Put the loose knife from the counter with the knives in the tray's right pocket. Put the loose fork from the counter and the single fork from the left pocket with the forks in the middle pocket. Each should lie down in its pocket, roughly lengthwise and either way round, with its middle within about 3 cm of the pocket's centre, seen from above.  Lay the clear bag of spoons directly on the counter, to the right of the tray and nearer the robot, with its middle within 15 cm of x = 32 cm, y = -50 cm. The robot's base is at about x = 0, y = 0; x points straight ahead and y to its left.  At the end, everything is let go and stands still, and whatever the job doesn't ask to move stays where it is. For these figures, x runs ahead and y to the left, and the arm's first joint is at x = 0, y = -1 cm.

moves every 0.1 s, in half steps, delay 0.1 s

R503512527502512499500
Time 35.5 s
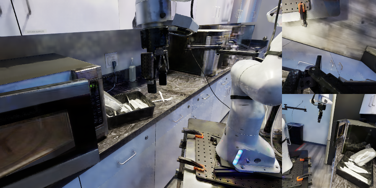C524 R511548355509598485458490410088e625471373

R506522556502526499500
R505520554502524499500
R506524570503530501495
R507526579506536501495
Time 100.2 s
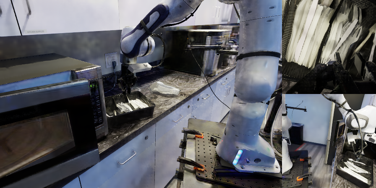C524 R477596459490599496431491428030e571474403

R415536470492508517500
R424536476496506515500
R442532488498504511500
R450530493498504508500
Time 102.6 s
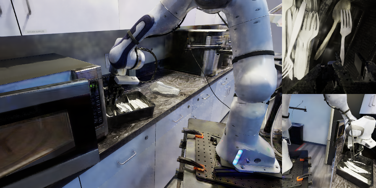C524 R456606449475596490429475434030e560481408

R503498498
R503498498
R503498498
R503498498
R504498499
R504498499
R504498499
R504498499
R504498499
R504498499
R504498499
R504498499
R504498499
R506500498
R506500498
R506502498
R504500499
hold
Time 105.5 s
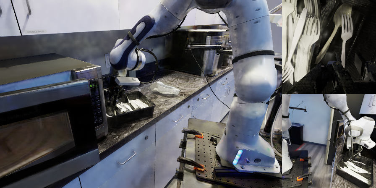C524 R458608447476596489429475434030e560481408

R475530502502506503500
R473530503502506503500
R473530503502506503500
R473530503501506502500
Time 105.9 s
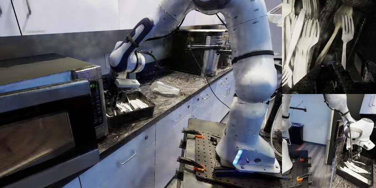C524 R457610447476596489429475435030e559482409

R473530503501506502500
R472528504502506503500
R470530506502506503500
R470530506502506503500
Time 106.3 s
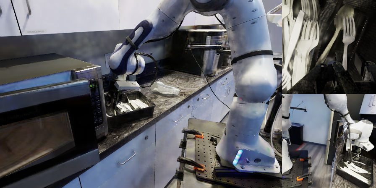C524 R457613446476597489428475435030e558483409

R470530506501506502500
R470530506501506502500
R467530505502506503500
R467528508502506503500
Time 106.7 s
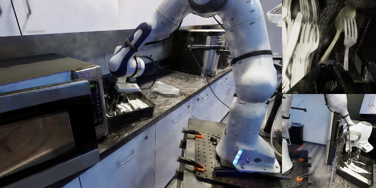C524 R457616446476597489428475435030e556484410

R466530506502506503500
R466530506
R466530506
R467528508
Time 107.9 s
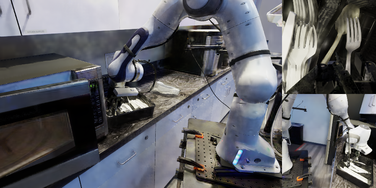C524 R455621445476597489428475435030e553487412

R472514509
R476514507
R482512505
R491506504
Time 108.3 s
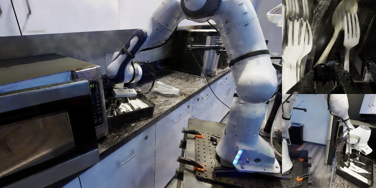C524 R453622446475596490427475436030e552488412

R498500504
R502496503
R506496501
R506498498
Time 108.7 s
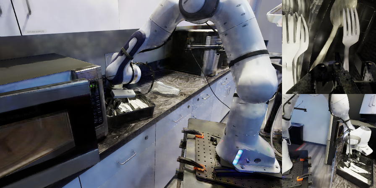C524 R451623447474596491427474437030e550489412

R505498497
R505498497
R505498497
R505498497
R505498497
R505498497
R505498497
R505498497
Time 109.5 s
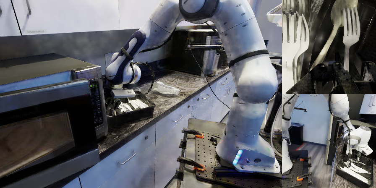C524 R451623447474596491427475437030e550489412

R505498497
R505498497
R503496498
R503496498
R502496499
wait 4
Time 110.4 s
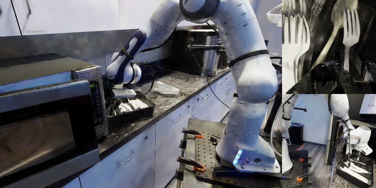C524 R452623447475596491427475437030e551489412

hold
R500500500498498501470
R500500500498498501470
R500500500498498501473
R501500502498500501483
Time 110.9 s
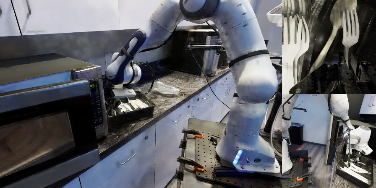C524 R452623446474596491427475437013e551489412

R501502502500500500491
R501502502500500500491
R500502500500498500491
hold
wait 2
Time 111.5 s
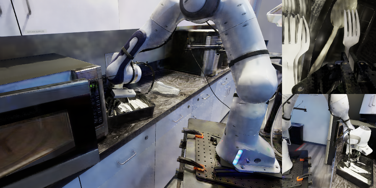C524 R452622446474596491427475437009e551489412

hold
hold
hold
hold
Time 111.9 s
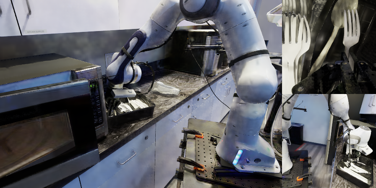C524 R452623447474596491427475436009e551489412

hold
R507476503
R513450506
R524426508
R534406511
R554412517498512494491
R570426523498522487491
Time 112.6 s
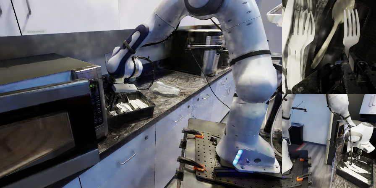C524 R454614449475596490427475436009e555485411

R585452530498532482491
R587472533499534481491
R570486526502528484491
R557500520502526484491
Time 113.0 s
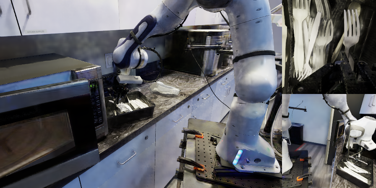C524 R465607453480598491419479446009e562480408

R545506513503524486491
R537508512503522486491
R528506510502518489491
R519508507503514493491
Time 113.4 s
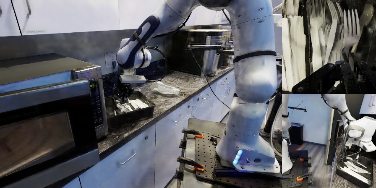C524 R472609456485599492413484454009e563479407

R511510505502510496491
R505512504502506496491
R501516504503506498491
R496518505503504498491
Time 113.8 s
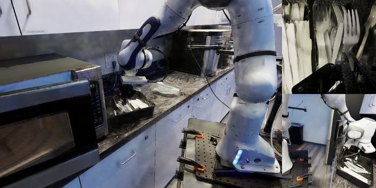C524 R474611456487599492411485457009e563479407

R493522507504504499491
R491518508504504499491
R489514509506504501491
R488508511506504501491
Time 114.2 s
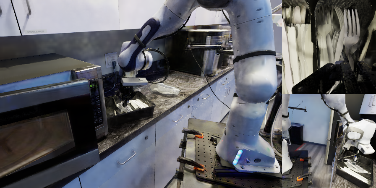C524 R475613455489599491411486457009e562479408

R487504513507504503491
R487504513507504503491
R487504513507504503491
R489504509506504501491
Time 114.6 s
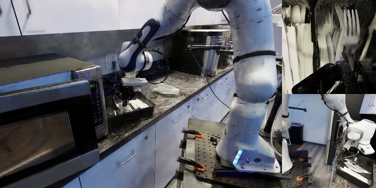C524 R475613456488599492411486457009e562480408

R492504506
R493502504
R495500503
R498500504
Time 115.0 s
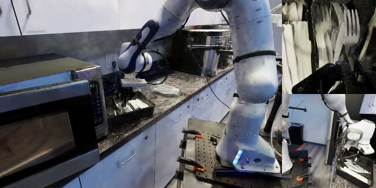C524 R474614456488599494410486458009e561480407

R498498504
hold
hold
hold
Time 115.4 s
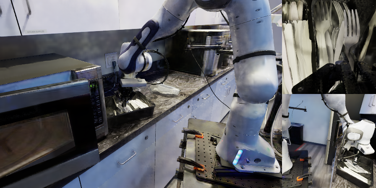C524 R474614457488599494410486459009e561480407

hold
hold
hold
hold
R502500499499500498515
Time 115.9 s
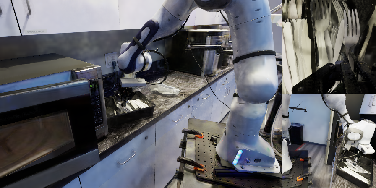C524 R473614457487599494410486459009e561480407

R502500499499500498515
R502500499499500498514
R503500498499500498505
R503500498
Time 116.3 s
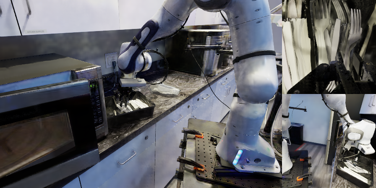C524 R473614457487599495410486459024e561480408

R503500498
R502500496
hold
hold
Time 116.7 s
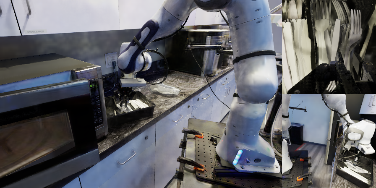C524 R473614457488599494410487459024e561480408

hold
hold
R503476501
R507452503
R511424502
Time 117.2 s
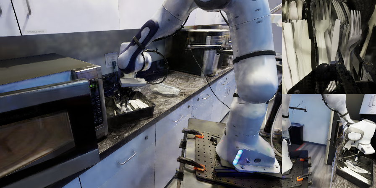C524 R473613457488599494410487459024e561480407

R518402502
R529388493
R535384484
R546388472
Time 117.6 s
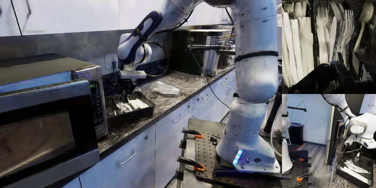C524 R474601457489599493410487459024e566476404

R554396462
R549430465
R539460472
R528486481
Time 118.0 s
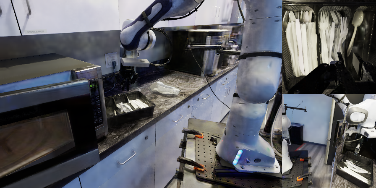C524 R478587455489599493410487459024e575471398

R520500487
R513502491
R505498497
R498496501
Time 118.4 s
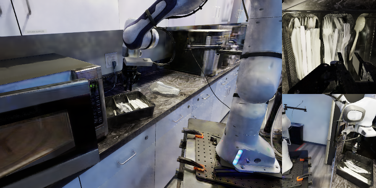C524 R481587452490599493410488459024e578470396

R494494506
R493498507
R494500506
R497502502
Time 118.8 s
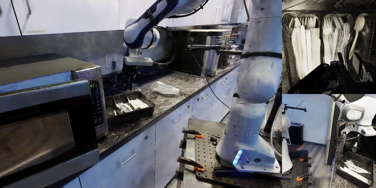C524 R481586452488599494410487459024e579470396

R497502502
hold
hold
hold
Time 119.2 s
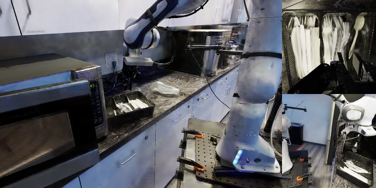C524 R481586452488599494410487459024e579470396

hold
hold
hold
hold
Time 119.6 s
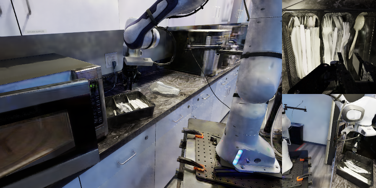C524 R481586452488599494410487459024e579470396

hold
hold
hold
hold
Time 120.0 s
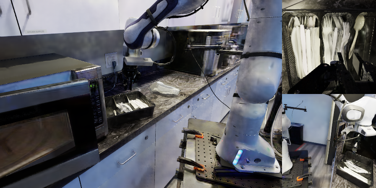C524 R481586452488599494410487459024e579470396

done
